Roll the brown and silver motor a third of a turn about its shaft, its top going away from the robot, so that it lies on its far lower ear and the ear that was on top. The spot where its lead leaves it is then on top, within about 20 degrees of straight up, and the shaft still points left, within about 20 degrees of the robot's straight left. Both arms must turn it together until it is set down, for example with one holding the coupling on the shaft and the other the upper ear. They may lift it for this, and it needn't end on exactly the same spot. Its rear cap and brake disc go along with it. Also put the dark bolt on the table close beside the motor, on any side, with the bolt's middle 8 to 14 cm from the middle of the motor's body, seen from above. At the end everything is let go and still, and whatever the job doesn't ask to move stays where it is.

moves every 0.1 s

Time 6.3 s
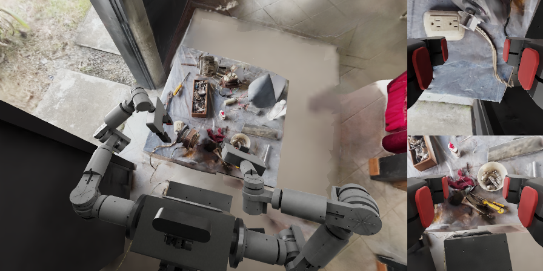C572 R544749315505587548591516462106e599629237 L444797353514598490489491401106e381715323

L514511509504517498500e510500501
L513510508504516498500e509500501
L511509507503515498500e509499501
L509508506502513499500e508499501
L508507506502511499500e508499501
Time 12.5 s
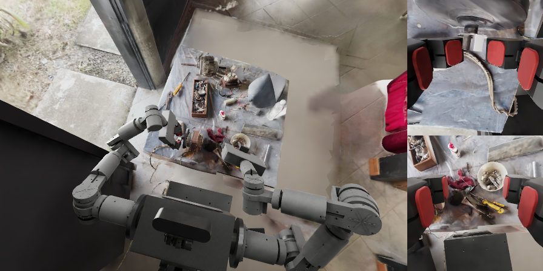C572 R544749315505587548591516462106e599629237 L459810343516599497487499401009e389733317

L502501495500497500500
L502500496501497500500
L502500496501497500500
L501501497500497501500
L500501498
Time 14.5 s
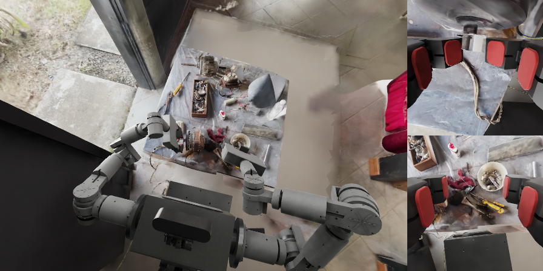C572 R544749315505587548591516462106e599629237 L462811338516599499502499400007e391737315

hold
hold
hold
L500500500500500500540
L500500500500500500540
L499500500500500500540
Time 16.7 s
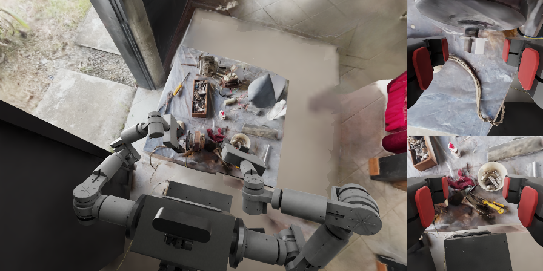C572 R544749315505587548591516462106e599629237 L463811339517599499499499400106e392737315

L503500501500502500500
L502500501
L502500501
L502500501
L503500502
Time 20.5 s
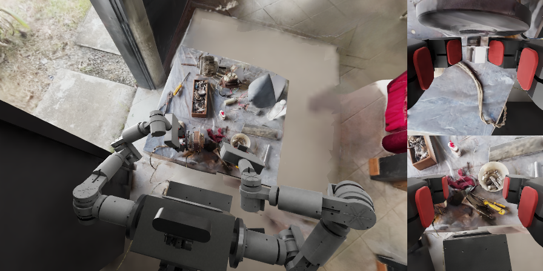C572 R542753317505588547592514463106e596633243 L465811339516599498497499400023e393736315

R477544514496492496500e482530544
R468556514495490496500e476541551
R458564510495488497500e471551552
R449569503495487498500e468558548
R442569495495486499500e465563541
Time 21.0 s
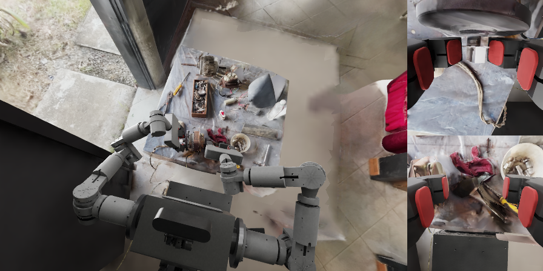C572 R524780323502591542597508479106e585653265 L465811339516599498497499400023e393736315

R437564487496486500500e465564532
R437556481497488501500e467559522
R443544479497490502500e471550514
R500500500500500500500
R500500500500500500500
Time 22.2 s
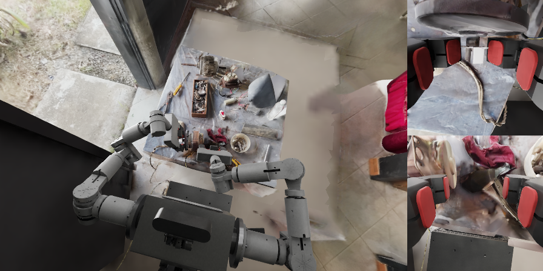C572 R512794323499591540599506488106e577667272 L464811340516599499497499400024e393736315

R500499490499498500500
R499500487499497501500e500486494
R499501489e498484493
R495503491500498501500
R492505492499498501500
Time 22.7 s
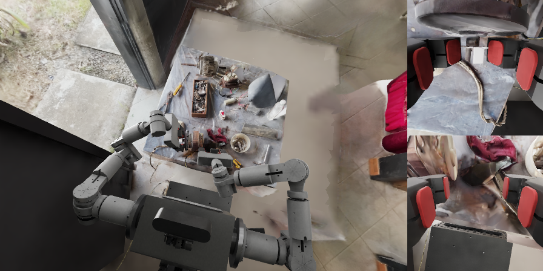C572 R512795318497592540599507491106e577663270 L464811340516599499497499400024e393736315

R491506491499498501500
R492505493
R491506496499498500500e492497498
R489507497499498501500e491498498
R488507497500498501500
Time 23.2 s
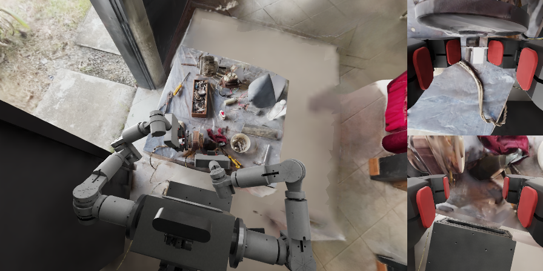C572 R507798315494592538600508494106e574663270 L464811340516599499497499400024e393736315

R488508497500498501500
R490507497
R490506498499498500500
R490507499
R491507499500498501500
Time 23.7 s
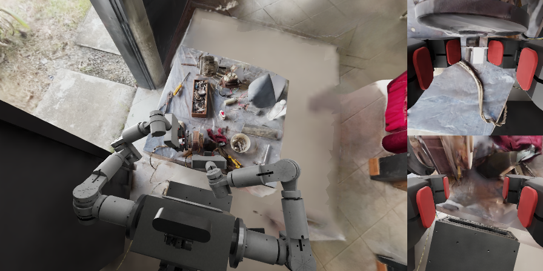C572 R501801315493592538600509497106e571666271 L464811340516599499497499400024e393736315

R490506499
R492505499
R493505499499499500500
R493505499
R495503500
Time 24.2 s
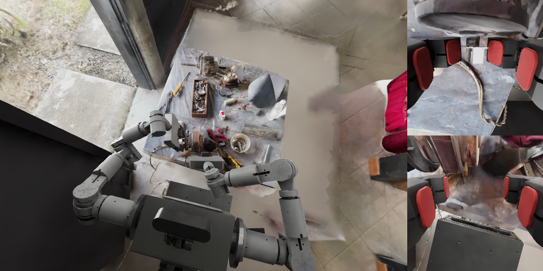C572 R498804315491592537600510499106e569669272 L464811340516599499497499400024e393736315

R495503499
R495503500500499501500e501507503
R495503499e502508503
R496503500
R496502500
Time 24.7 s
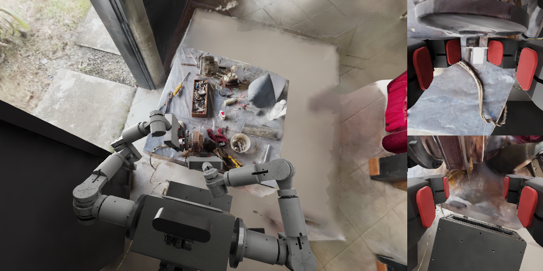C572 R495805314490593537599511499106e568671272 L464811340516599499497499400024e393736315

R497502500
R497502500
R497502500499499500500
R498501500
R498501500
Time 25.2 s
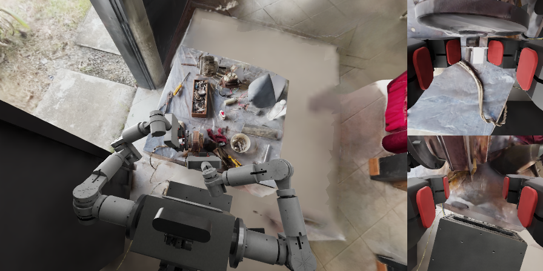C572 R494806314490593536599511501106e567672273 L464811340516599499497499400024e393736315

R498502500
R498501500
R498501500
R498502500e501507502
R498502500e502507503
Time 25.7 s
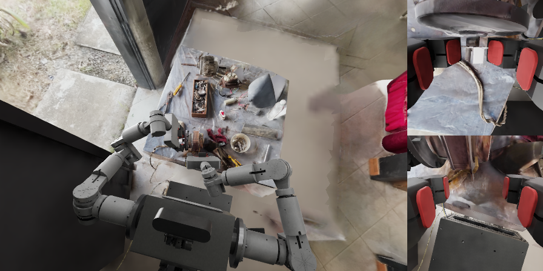C572 R493807314490593536599511500106e567674273 L464811340516599499497499400024e393736315

R498501499
R498501500
R497501500
R498501500500499500500
hold
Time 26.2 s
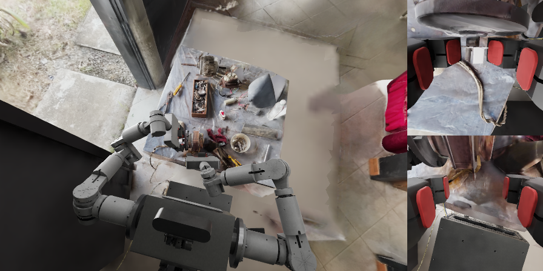C572 R492807314490593536599511501106e566675273 L464811340516599499497499400024e393736315

hold
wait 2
R499504502501500500495
R498508504501500500495
R499506503501500500492
R499505503501500500492
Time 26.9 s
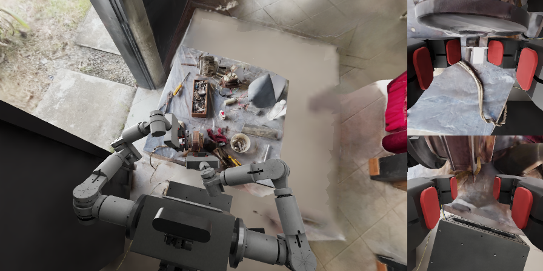C572 R492810316490592537599510501085e565677274 L464811340516599499497499400024e393736315

R498506504501500500492
R498506503500500500492e501512503
R499506503501500500492e503513504
R498506502501500500492
R499506503501500500492
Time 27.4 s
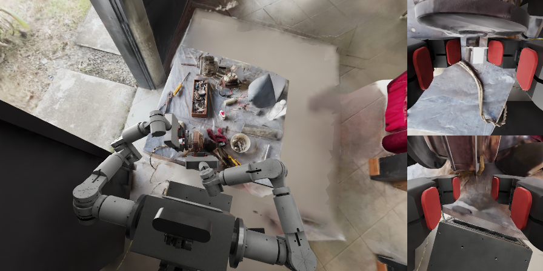C572 R491813317489592538599511502045e565681275 L464811340516599499497499400024e393736315

R499505503500500500492
R499504502500500500492
R499503502500500500492
R499503502500500500495e504511503
R499504502500500500492e504513503
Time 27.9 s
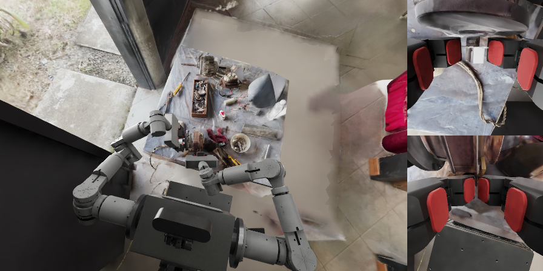C572 R490815318490592539599511501007e565684275 L465811339516599498497499400023e393736315

R499504501500500501496
R499502501501500500495
R500501502
R500502501
R499502501e503508502
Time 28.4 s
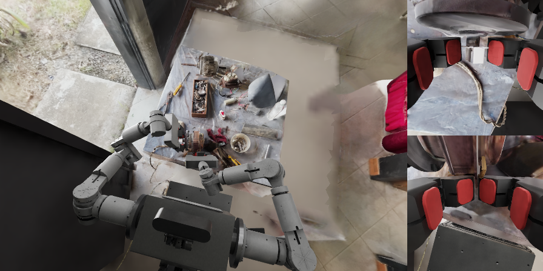C572 R490816319490591539599511501002e565686275 L465811339516599498497499400022e393736315

R499502501500500500506e503509502
R499502501
R499502501
R500502501
R500502501
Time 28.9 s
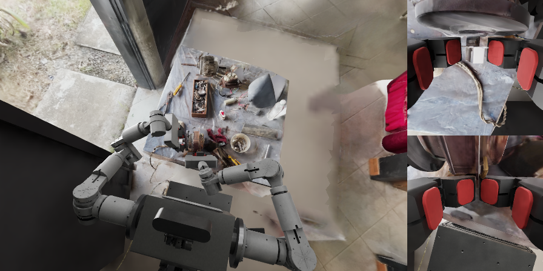C572 R490817319489591539599511501002e565689276 L465811339516599498497499400022e393736315

R500502502
R499502502
R499502501
Re503506501
Re504506501
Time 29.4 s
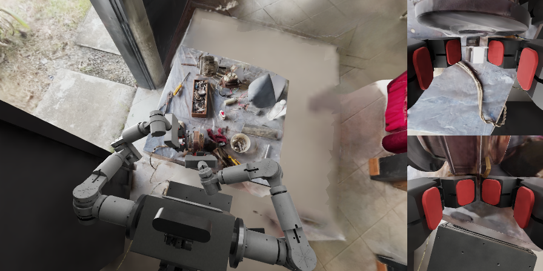C572 R489818319490591539599511501002e565690276 L465811339516599498497499400022e393736315

hold
hold
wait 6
R502495499499500500490 L500501501500500500490
R504490498 L500501502
R503487497498500500499 L500499500
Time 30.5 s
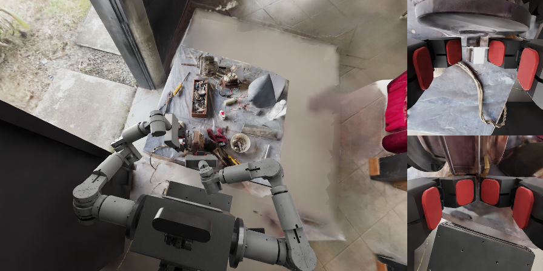C572 R490816319489592538599511501002e567690276 L465811340516599498497499400022e393736315

R501487495497500500499 L500498498
R501488495497500500499 L501498497500499500490
R501488495497500500499 L501497496
R502488494496500500499e501481497 L501497494
R502487494496500500499e500478496 L501497494500499500494
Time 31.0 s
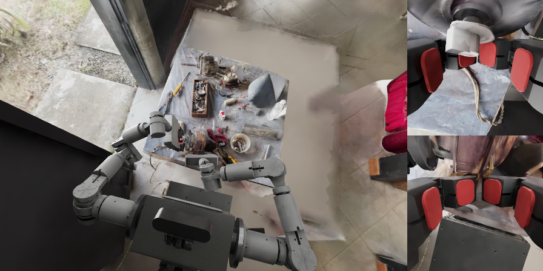C572 R491809317490594532599511501002e568683276 L465810337516599499498499400002e393736315

R502487494497499500498 L501497494
R503487493496499500499 L502497492500499500500
R502488493496499500498 L502497492
R502488493497499500498e499479494 L503497491500498500500
R502488493497499500498e498475493 L503497491
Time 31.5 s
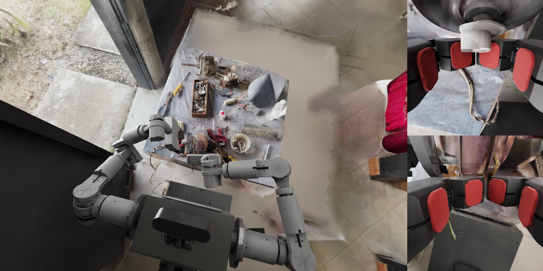C572 R494803312490596526600510502002e570676274 L466808334516599499501499400001e395737315

R502488494497499500498 L503497491500498500500
R502488494 L504497490
R503488494500498500498 L504497489500498500500
R502490495e498477491 L503498491
R502491496e496474489 L503498491
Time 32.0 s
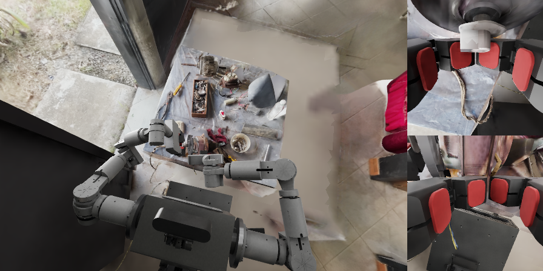C572 R495799310490597524599510503002e571668272 L467807330515599500503500400001e397738314

R502490497501499500498 L503498491500498500500
R502490496 L503498492
R501494497 L503499495
R501494498500499500499e498486492 L503499495
R501493498e497483491 L503499493500499499500
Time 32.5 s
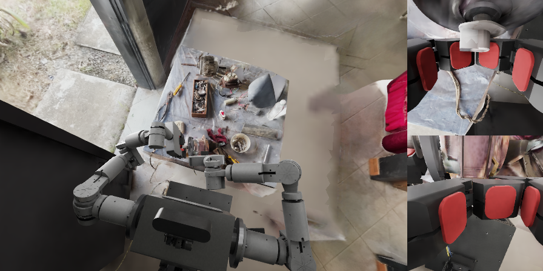C572 R497794308490597524599509505000e571661269 L468806326515599501505500400001e398739313

R500492498 L503499493500498499500
R501494497501499500500 L503500494
R501495498 L502500495
R500495500 L503499495500499500500
R500495499e498488493 L503499495
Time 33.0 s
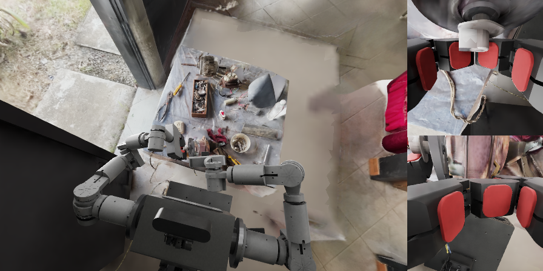C572 R498792307490596525599509506000e571657266 L469806323515599501507500400001e399740312

R501496499501499500500e497487491 L502500496499499500500
R500496500 L502500497
R499496500 L502500497
R500497500 L502500497
R500497500 L502500497
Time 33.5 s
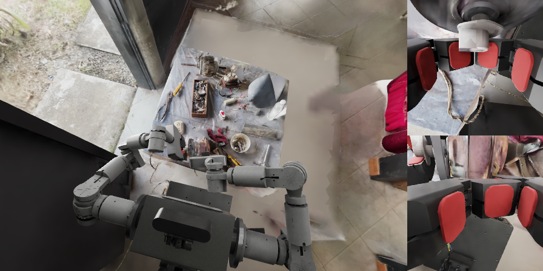C572 R498790307490596525599509507000e570654264 L469806322515599500508499400001e400740312

R500497500e498491494 L502500497
R500497500e497490493 L502500497500499500500
R500497500 L502500497
R499498500 L501500498
R499498500500499500500
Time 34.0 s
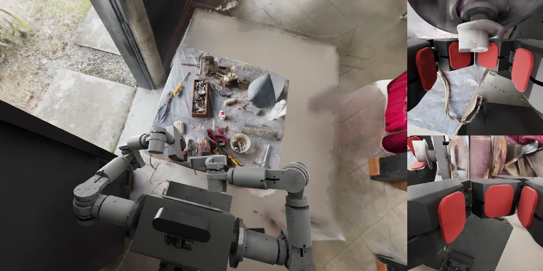C572 R499789307490596525599509507000e570651262 L470806320515599500509499400001e401740312

R500498500 L501500499
R500498501e498494495 L501500498
R500497501e497493494 L501500498
R500497502 L501501498
R499498501501500500500 L501501498500499500500
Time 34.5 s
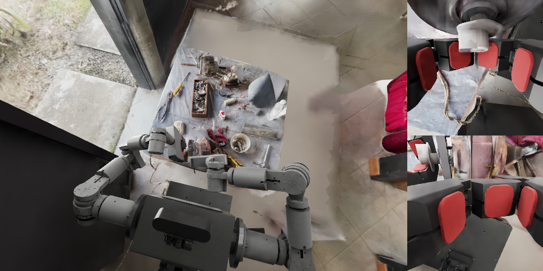C572 R499787307489596526599509508000e569649261 L470805319516599500509499400001e401740311

R500498500 L501500498
hold
hold
hold
hold
hold
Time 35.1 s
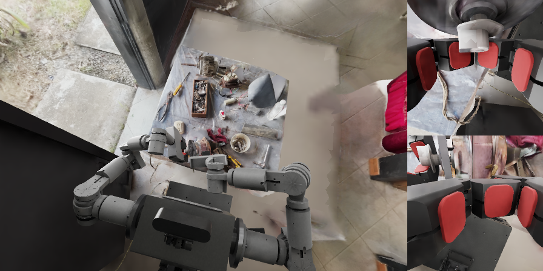C572 R499787307490596526599509508000e570649260 L470805319516599500510499400001e402741311

R501499498500499502500
R503498496500498503500
R504497497
R504497497500500502500
R504498496
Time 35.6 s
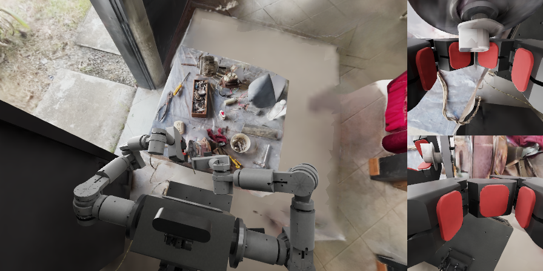C572 R499786306485595526599512511000e574647260 L471805319516599500510499400001e402741311

R504498497500499502500
R504499497
R504499498500500502500e505493494
R503499498e504492493
R503498499500500501500
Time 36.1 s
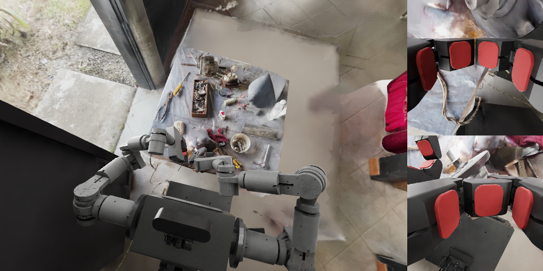C572 R501785305482595527598515513000e578644258 L471805319516599501510499400001e402741311

R502499498
R502500498500500501500
R502500498
R503500498500499501500
R503500498
